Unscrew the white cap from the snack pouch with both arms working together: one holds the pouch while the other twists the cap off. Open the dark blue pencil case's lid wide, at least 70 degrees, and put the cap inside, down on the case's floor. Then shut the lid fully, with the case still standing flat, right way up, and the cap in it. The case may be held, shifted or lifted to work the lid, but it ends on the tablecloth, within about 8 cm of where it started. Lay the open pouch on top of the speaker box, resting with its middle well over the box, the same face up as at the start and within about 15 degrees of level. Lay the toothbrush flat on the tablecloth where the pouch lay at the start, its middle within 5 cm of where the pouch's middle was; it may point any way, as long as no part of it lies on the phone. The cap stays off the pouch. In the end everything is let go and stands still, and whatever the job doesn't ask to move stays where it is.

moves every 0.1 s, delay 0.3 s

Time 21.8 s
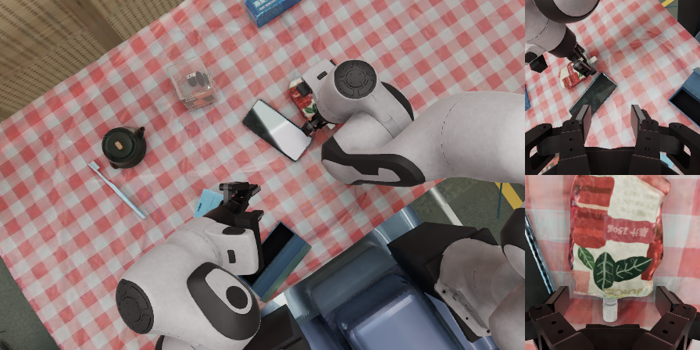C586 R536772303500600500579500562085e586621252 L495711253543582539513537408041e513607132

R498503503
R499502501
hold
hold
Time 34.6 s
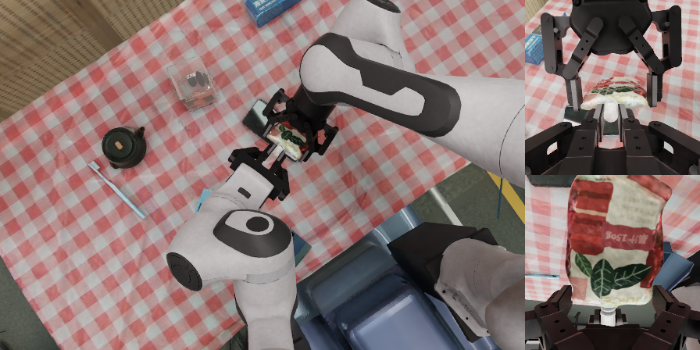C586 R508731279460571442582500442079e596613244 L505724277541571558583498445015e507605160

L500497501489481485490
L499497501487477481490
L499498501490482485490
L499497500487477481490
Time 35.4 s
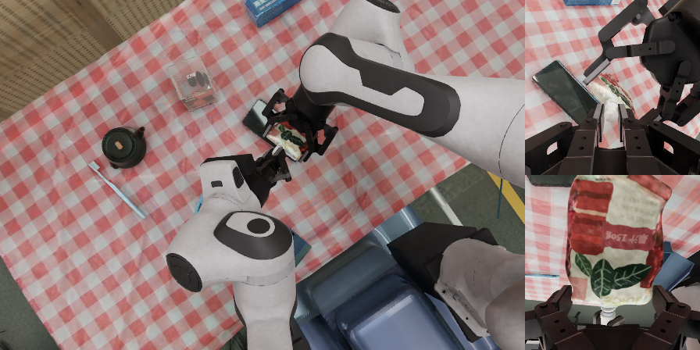C586 R508731279460571442582500443079e596613244 L505724276540571558577440519015e507605159

L497496499498496498490
L498498501
L498498501
L498498501
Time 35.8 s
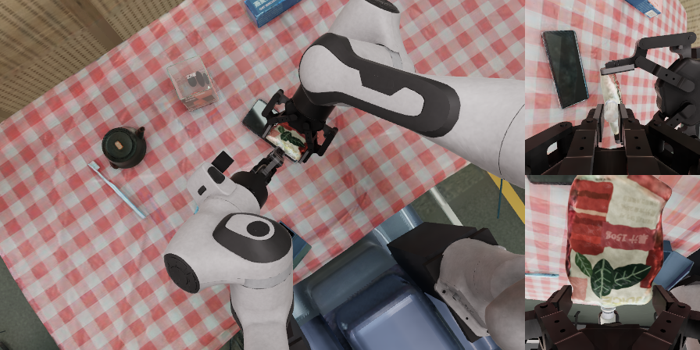C586 R508730279460571442582499443079e596613244 L504723275541571558554431547015e507605158

L497498501
L498499501
L498499501
L498499500
L492489493
L487480485
L482485464494500503490
L487501448486500505490
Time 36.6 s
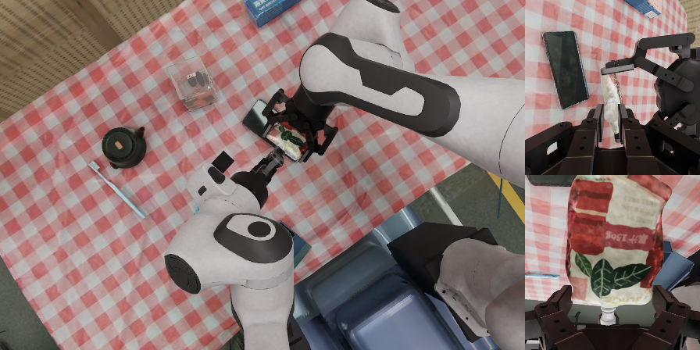C586 R508731279460571442582500442079e596613244 L504722275540571557555431548015e507605154

R498498502 L494525440478500508490
R498499501 L496533444476500509490
L497540444475499510490
L496539445476499510490
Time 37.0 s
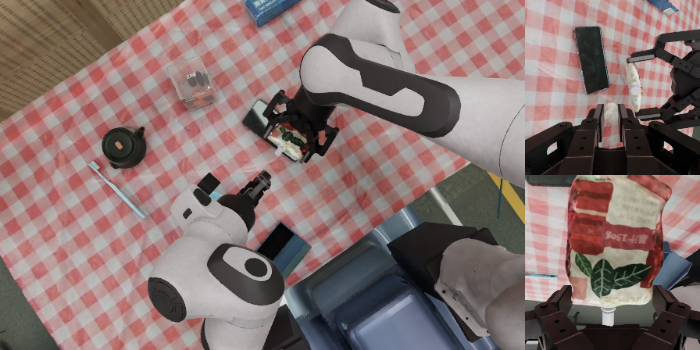C586 R508731279460571442582499443079e596613243 L497721258534582546558443558015e509605142

L496534448478499510490
L496532452478499509490
L496526461482500508490
L498523467485500506490
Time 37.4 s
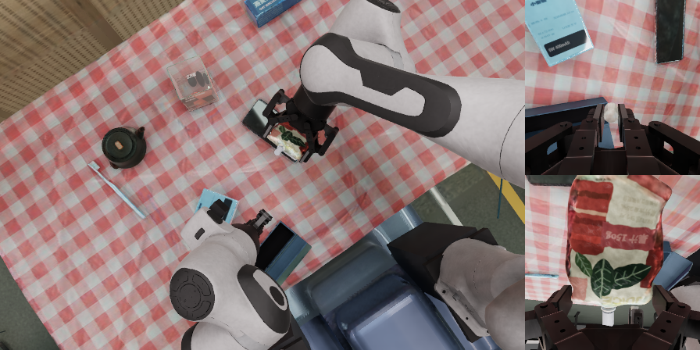C586 R508730279460571442582499443079e596613243 L495737235521596516563474573015e515605141

L498517476489500505490
L498514480491500504490
L499507490496500502490
L500502495
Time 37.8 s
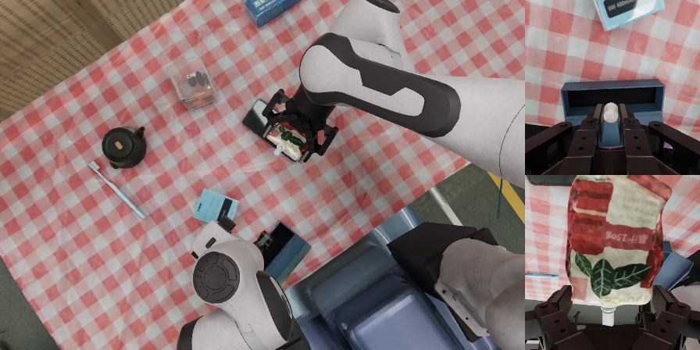C586 R508731279460571442582499443079e596613243 L494747222512599495564496577015e518605144

hold
L502500498
L502501498
L502501498
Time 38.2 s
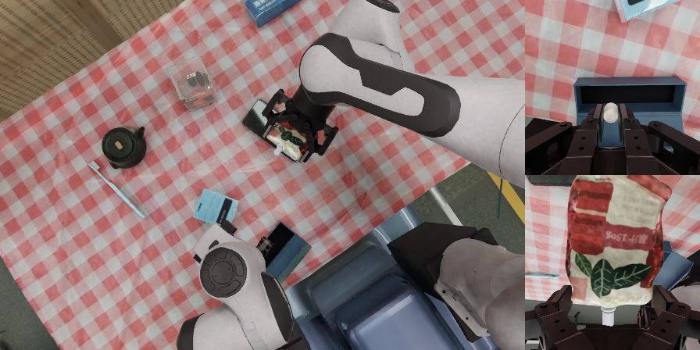C586 R508731279460571442582499443079e596613244 L493748220510599492564500577015e518605146

hold
hold
hold
hold
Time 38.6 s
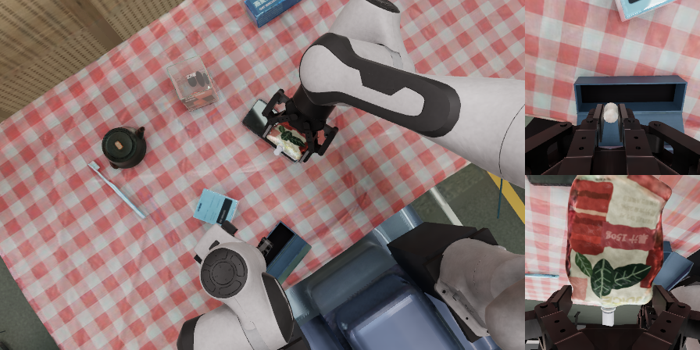C586 R508731279460571442582499443079e596613244 L493748219510599491564500577015e518605147

L502511499
L504522498499499500490
L506533498
L505535499
L504532499
L503529498
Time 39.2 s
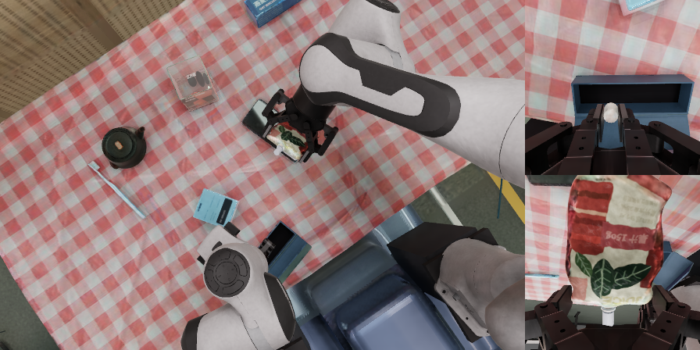C586 R508731279460571442582499443079e596613244 L495756218511599490564501577015e514605154

L502520500
L501513501
L501506502
L501505500
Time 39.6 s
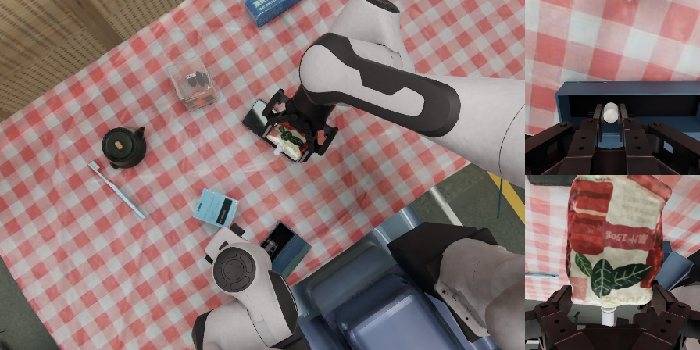C586 R508731279460571442582499443079e596613244 L496767217510599490563501577015e508606168

L500503501
hold
hold
hold
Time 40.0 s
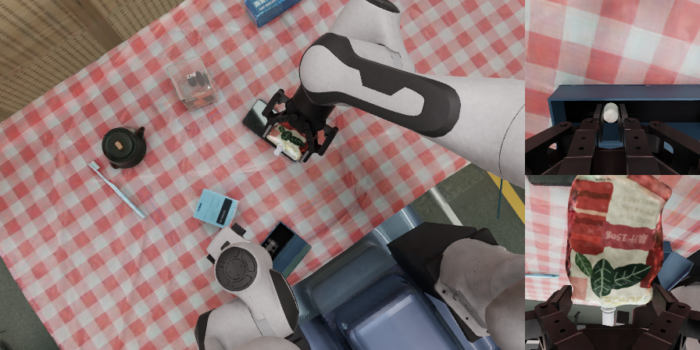C586 R508731279460571442582499443079e596613244 L497769217510599490563501577015e506607172

hold
L500501500500500500526
L500500500500500500526
L500486500501503498525
L500471500501506497516
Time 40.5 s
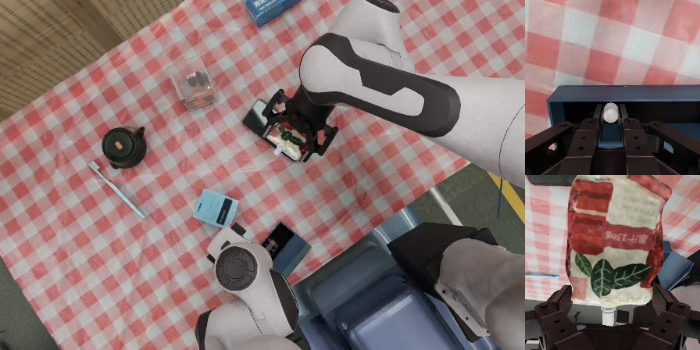C586 R508731279460571442582499443079e596613244 L497769217510599490563501577016e507607171

L502453498502513494507
L504448496503519492500
L506461494504523488500
L507475494504527487500
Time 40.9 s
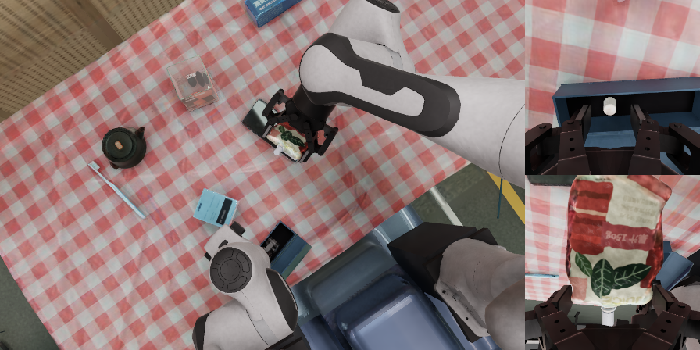C586 R508731279460571442582499443079e596613244 L497759218513599491571497570041e511606160

L508487494503528486500
L508487495504528487500
L508487494504528487500
L508489493504528487500
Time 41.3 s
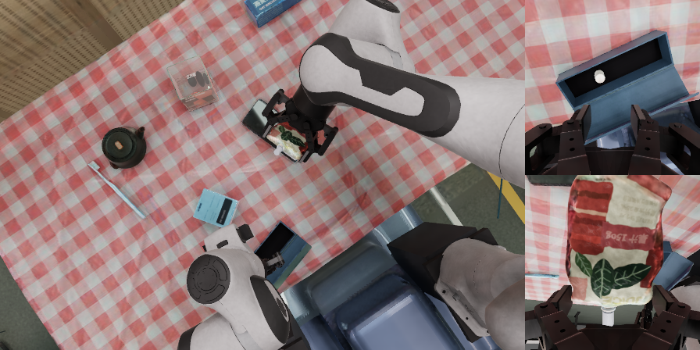C586 R508731279460571442582499443079e596613244 L499747216527596488590479537041e516605144

L508490493504529487500
L507491494504529487500
L509491492504528487500
L511491491503528487500
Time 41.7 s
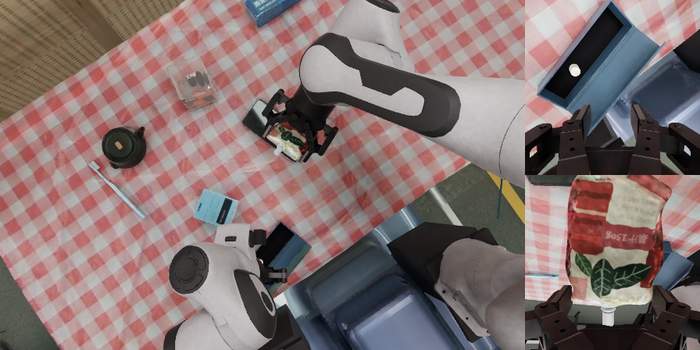C586 R508731279460571442582499443079e596613244 L503742213538591481592461495041e513605143

L518493485503527488500
L525496480503526488500
L530508475502514493500
L532517474501503498500
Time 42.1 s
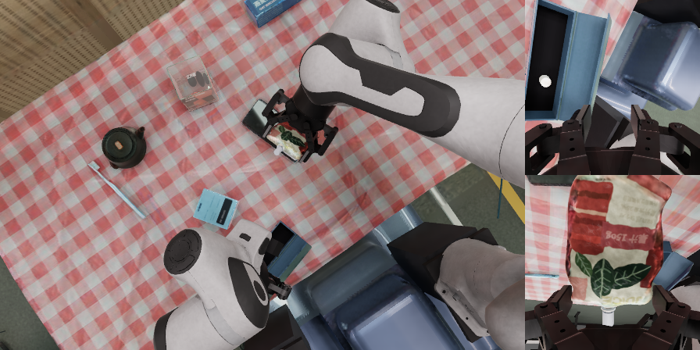C586 R508731279460571442582499443079e596613244 L507739209544584468573446458041e511605145

L519526484
L507528496
L491518510
L487508512
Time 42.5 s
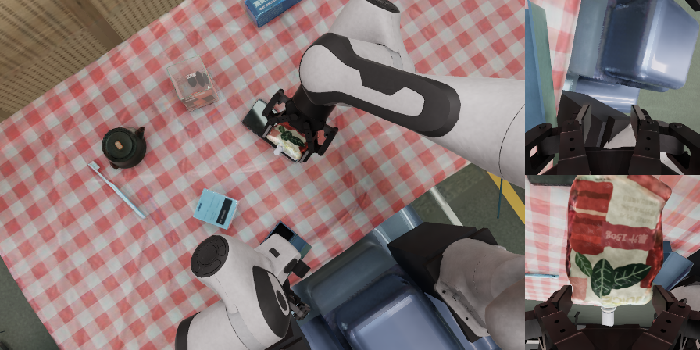C586 R508731279460571442582499443079e596613244 L519745199544582464563443448041e511605146

L484498514
L483497512
L483499512
L480499515
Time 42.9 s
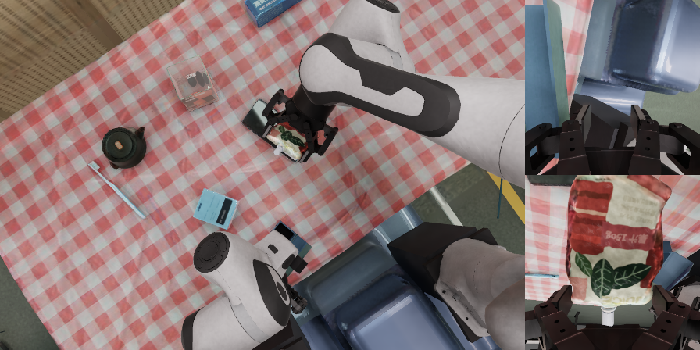C586 R508731279460571442582499443079e596613244 L514749204544582465564443448041e509605154

L478502517
L481504514
L482506513
L482505513
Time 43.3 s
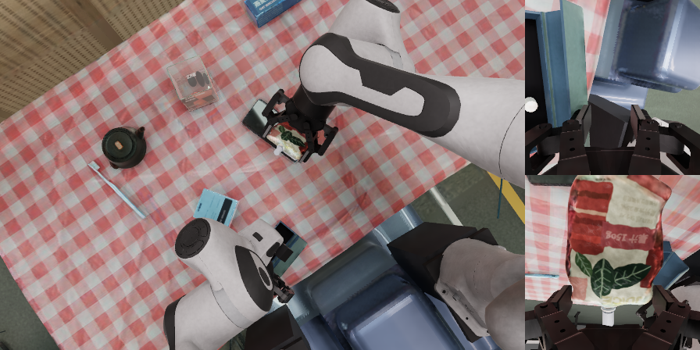C586 R508731279460571442582499443079e596613244 L507748210545582465563443448041e507605159

L483508513
L485511512
L487513510
L488513509
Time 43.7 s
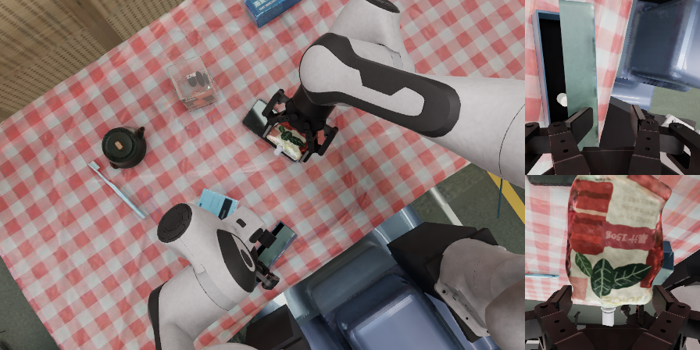C586 R508731279460571442582499443079e596613244 L499750215545582465564443448041e503607167

L493497505
L498481502
R498501497503494501490 L496473502503495506500
R495502494506487502490 L490477503506490513500
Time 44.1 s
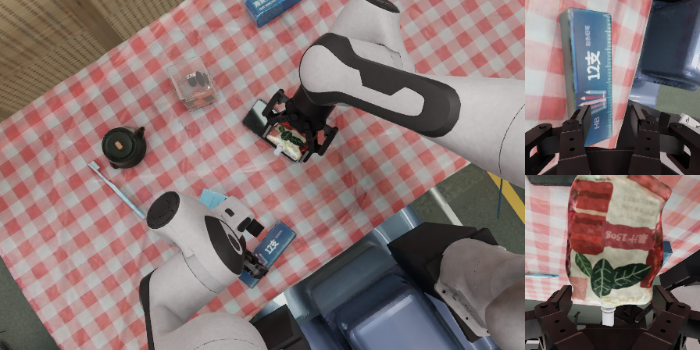C586 R508731279460571442582499443079e596613244 L495755219545582464563443448041e501608172

R491503491511479503490 L482480504508486518500
R489504490513474504490 L478477507509483521500
R490504489514472503490 L463478516507478520500
R490504489515472503490 L454485519505475517500
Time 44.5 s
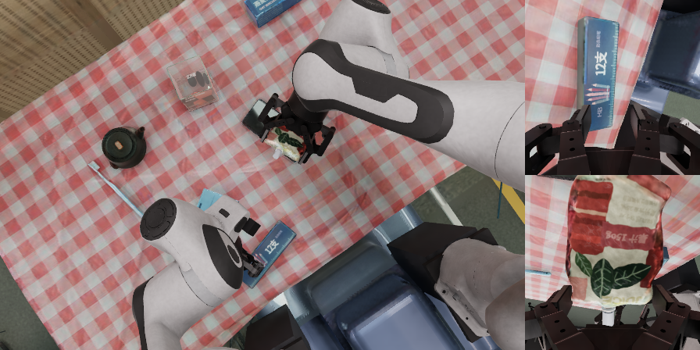C586 R506731277468575442591507458079e594614243 L491745221536590476577457453041e505606160

R490504490515472504490 L443496524501475511500
R490504489515472504490 L442500527500476508500
R490504490515472503490 L442501528499476506500
R489504490515472504490 L441500528500476507500
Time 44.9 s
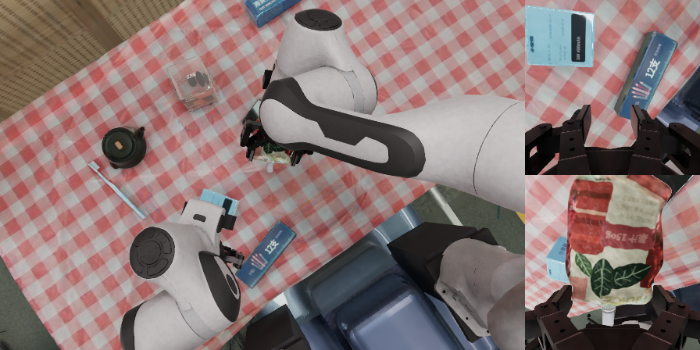C586 R501733272486585450598517501079e591614242 L472738230517598493597482482041e507605152

R489504490515472504490 L442500527499476507500
R490505491515472504490 L442500528499476507500
R491505490515472504490 L442502528499475506500
R491505489515472504490 L442503528500475506500
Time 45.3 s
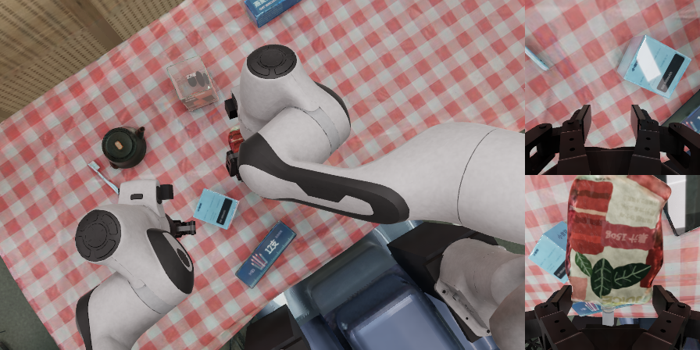C586 R496734267498594466587518545079e588614238 L447738241510600498598491518041e499607166

R492506491515474504490 L449513524500477505500
R492506492514476503490 L456522521499478504500
R494509494511480503490 L471530515499482502500
R494511495509483502490 L480530512500486501500
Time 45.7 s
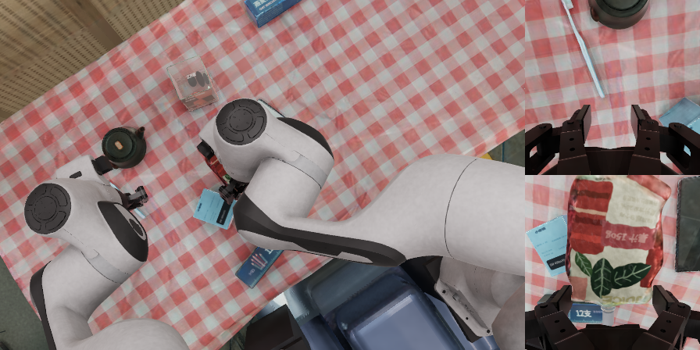C586 R491736262502599487560509579079e586614235 L423740252501600500585499552041e490613179

R498516499505491501490 L490522508501490500500
R499519501502497500490 L492516506500493500500
R500512503 L496506504500497500500
R500504502 L499501502
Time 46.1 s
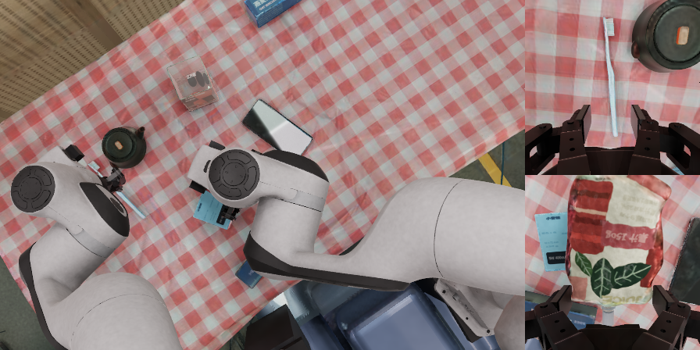C586 R489741259501600500540500592078e585614234 L414753256499600500572501569041e483620189

R500497500 L501498500
R501498501 L502498500
R502499501 L502498500
R502499501 L502499500
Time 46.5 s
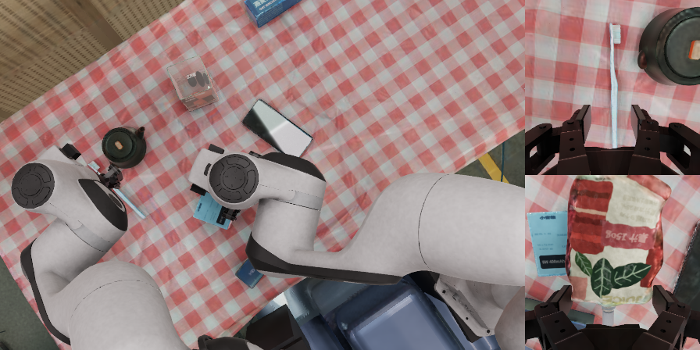C586 R488744260500600500539500592078e583616235 L412755257499600500570501571041e481622192

hold
hold
hold
hold
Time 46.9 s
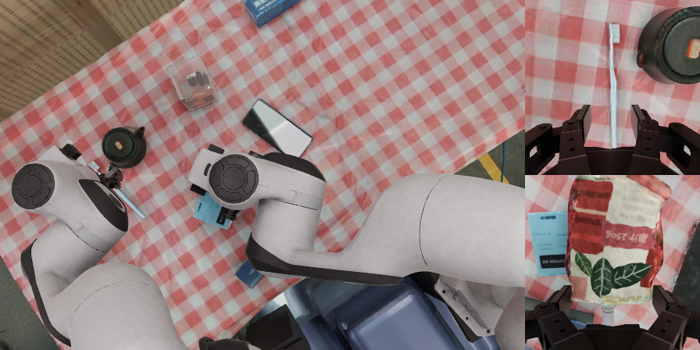C586 R488744260501600500539500592078e583615235 L413754257499600500570501571041e481622192

hold
R496504488 L501508500500499500490
R492507476 L503517499500499500490
R487512465 L504527498500499500493
R485514464 L504530499
R489519475 L502526500
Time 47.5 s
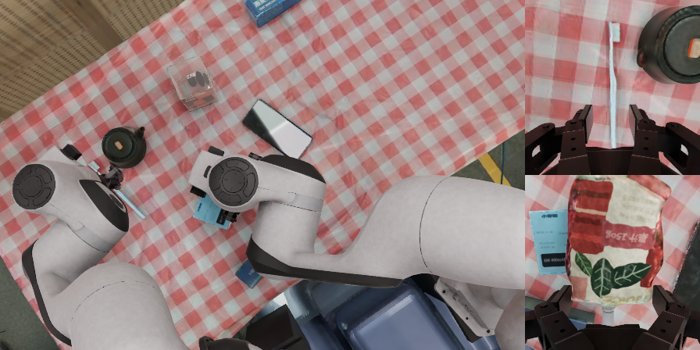C586 R488745256501600500539500592078e582616234 L413757257500600500569501572030e481623193

R491524483 L500522501
R496521494 L499515501
R497515499 L499509501
R498506501 L500505501
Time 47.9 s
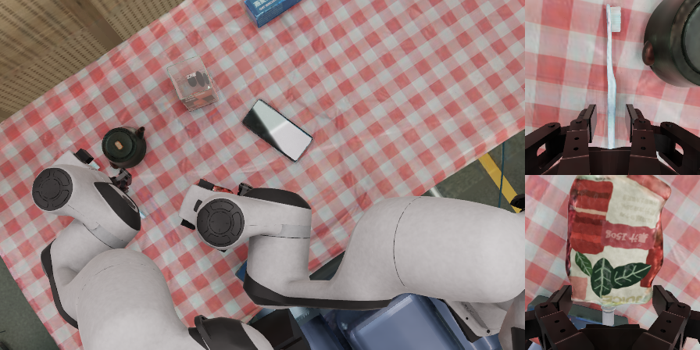C586 R484752244501600500539500592078e577618233 L415768256499600499569501572030e478627197

R498504501 L500504501
R498504500 L500504501
R498503500 L499502501
R499502500
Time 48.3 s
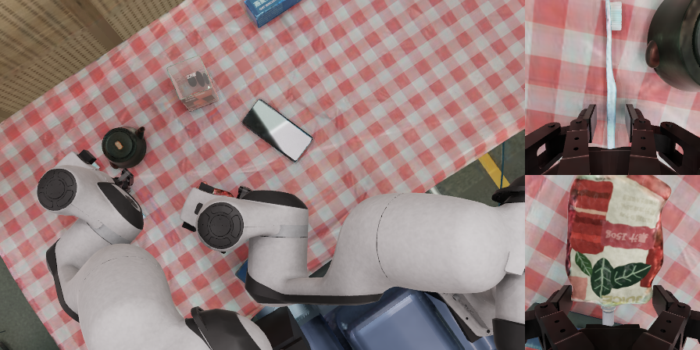C586 R483756244501600500539499592078e574620235 L415770256499600499569501572030e477629198

R499502499
R499502499
hold
hold
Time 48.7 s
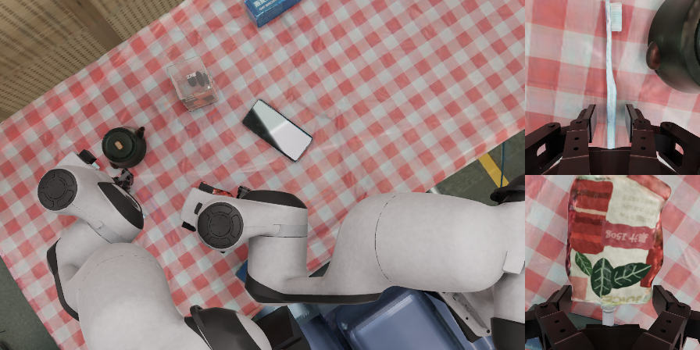C586 R483756244501600500539500592078e574621235 L414771256499600500569501572030e477629198

hold
hold
hold
R500500500500500500514 L500500500500500500470
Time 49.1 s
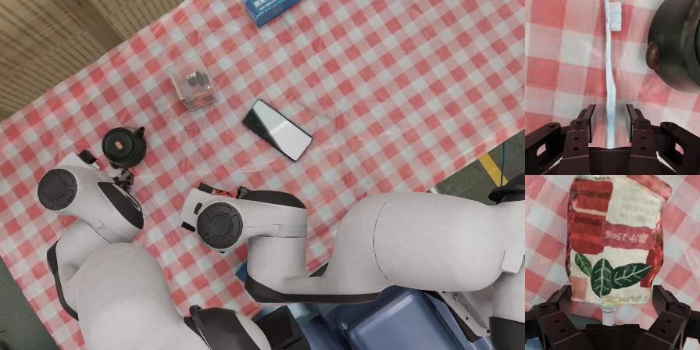C586 R483757243501600500539500592078e574621235 L414771256500600500569501572030e477629198

R500500500500500500507 L500500500500500500470
R500500500500500500507 L500500500500500500475
L500500500500500500484
R500498501 L500488500500500500491
R501498501 L500477500500500500491
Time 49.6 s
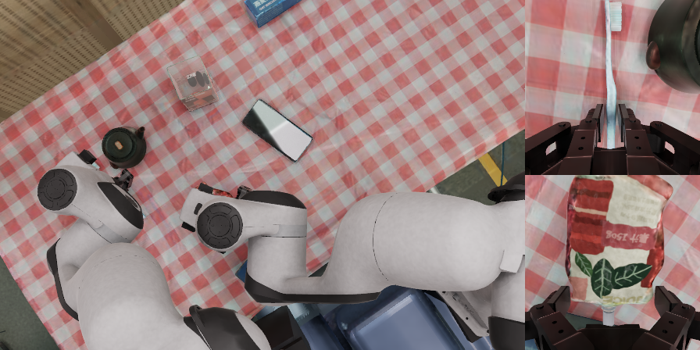C586 R483757243501600500539500592085e573621235 L414771256500600500569501572009e477629198

R501484501 L506454501500500500491
R501470500 L511442501
R509451502 L527440507
R517445505 L537447512
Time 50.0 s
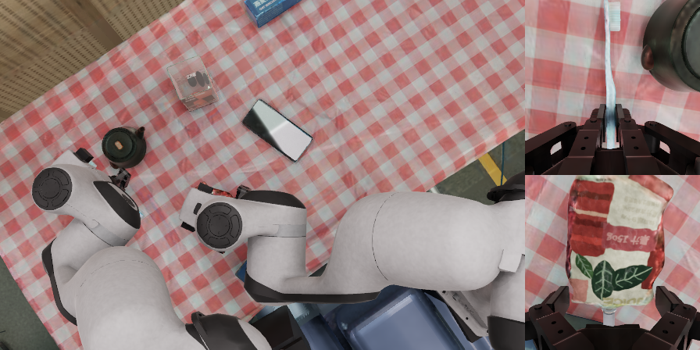C586 R482756244501600500539499592085e576619234 L415762257500600500569500572009e480625194

R539461516 L551467519
R554480523 L558481522
R564496527 L562495523
R561494527 L562499523
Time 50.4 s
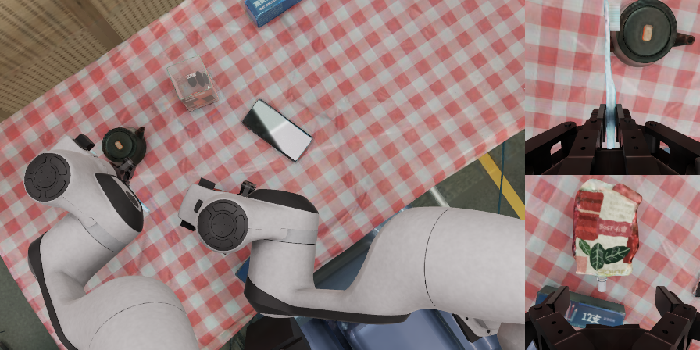C586 R489735247501600501539499592085e588612227 L429740263500600500569500572009e490615185

R559491525 L560499524
R560493525 L560499524
R561494526 L561499524
R560494527 L561499524
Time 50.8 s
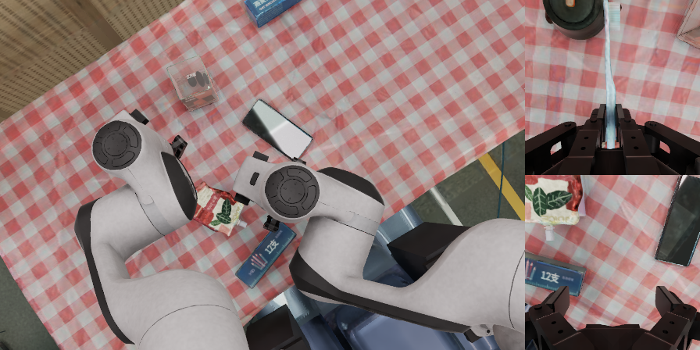C586 R515733259501600500540499592085e604606217 L455739273500600500569500572009e498613184

R560493526 L560499525
R560493526 L560500526
R561493526 L560501526
R561493527 L560500526
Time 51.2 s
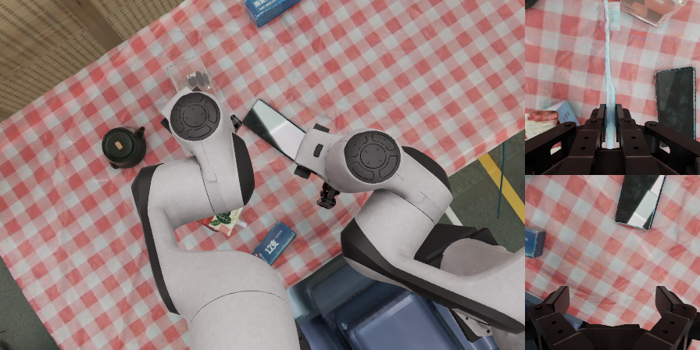C586 R540730270501600500540499592085e618605207 L482739284500600500569500572009e504613186

R561493527 L560500526
R560493528 L560500526
R557493526 L560503526
R554494524 L559505526
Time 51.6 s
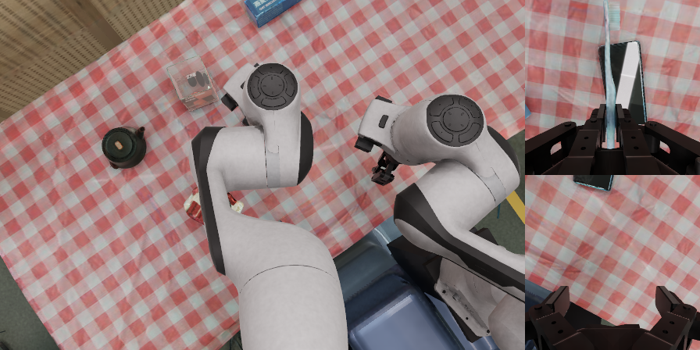C586 R565727281501600500540500592085e627606199 L508739294500600500569500572009e510616192

R545495519 L552521524
R538496517 L546536522
R527496513 L530550516
R522497510 L519552512
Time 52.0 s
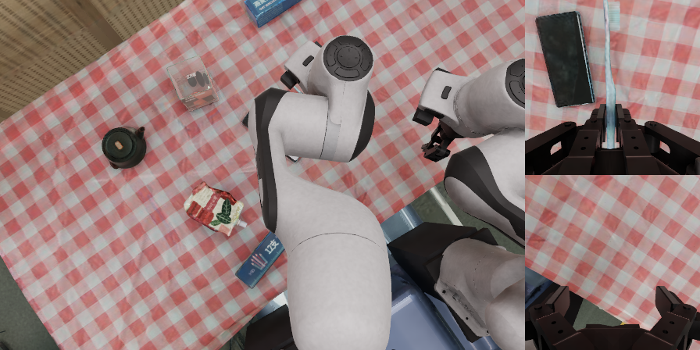C586 R587725291501600500540500592085e631608195 L533742304500600500569500572009e516623201

R511499505 L507542506
R504500501 L503535504
L501522502
L500514501
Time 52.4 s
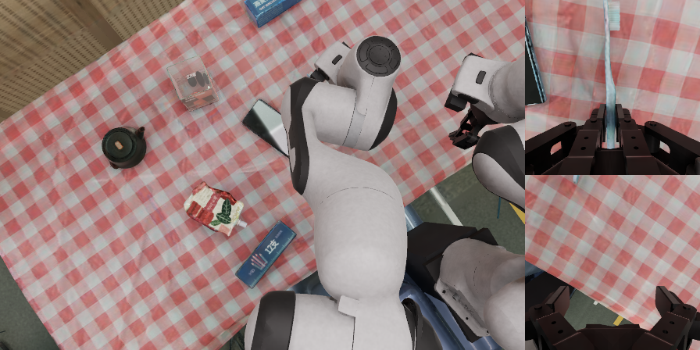C586 R596724295500600500540500592085e632608194 L543763308500600499569500572009e521634212

L499506501
L499503501
L500502501
hold
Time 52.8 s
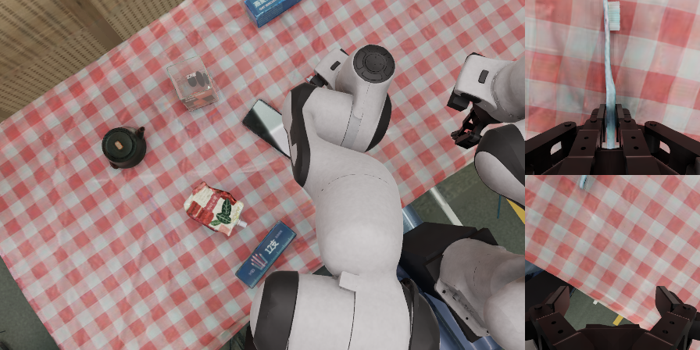C586 R596724295501600500539500592085e632608194 L543770309500600499569500572009e522638216

hold
hold
hold
hold
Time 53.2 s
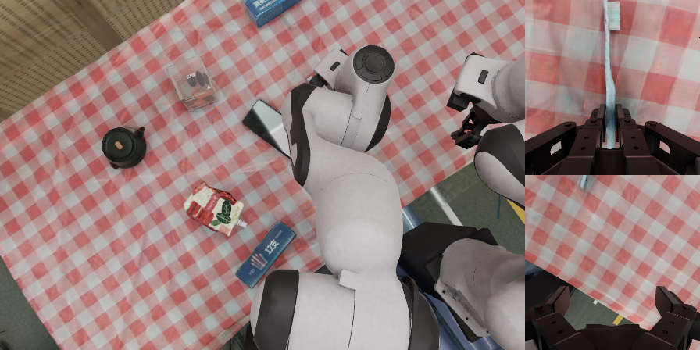C586 R596724295501600500539500592085e632608194 L543771309500600500569500572009e522639216

hold
hold
L500500500500500500526
L500500500500500500526
L500488500500500500524
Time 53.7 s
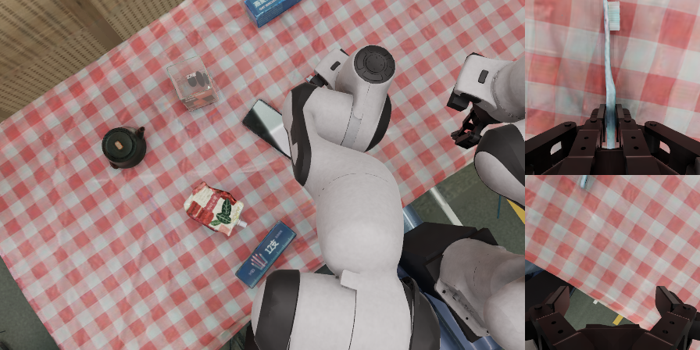C586 R596724295501600500539500592085e632608194 L543771309499600500569501572009e522639216

L500477500500500500515
L499459499500500500506
L499451498
L500455498
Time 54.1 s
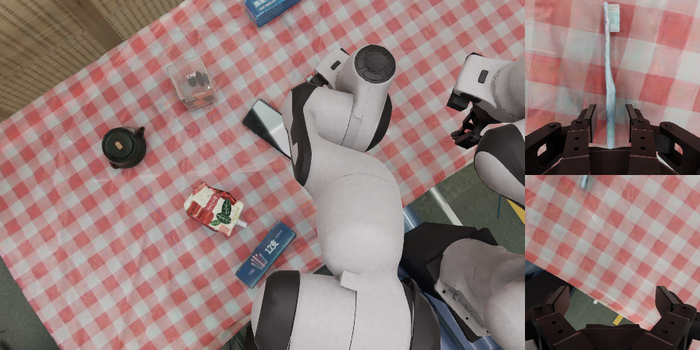C586 R596724295501600500539500592085e632608194 L543767309499600500569500572035e522636214

L501462498
L501475498
L501480499
L500490499
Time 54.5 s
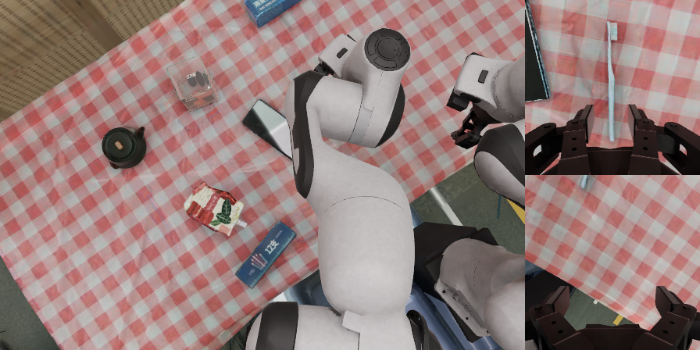C586 R596724295501600500539500592085e632608194 L543748309499600501569500572035e521629207

L500497500
hold
hold
hold
